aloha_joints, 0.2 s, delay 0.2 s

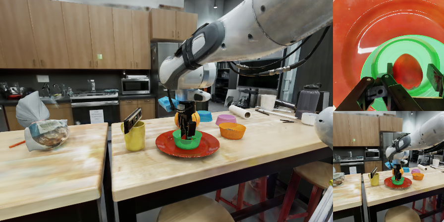R joints 107 48 -97 -128 51 112 96, 481 161 31, 1 -1 -100, 92 -39 1, 54. Camera 45 582 299, 78 -58 -24, -60 -80 -1
[1.863, 0.837, -1.690, -2.242, 0.884, 1.955, 1.672, 0.62]

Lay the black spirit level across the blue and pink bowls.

[1.908, 0.831, -1.816, -2.134, 0.808, 1.802, 1.650, 0.61]
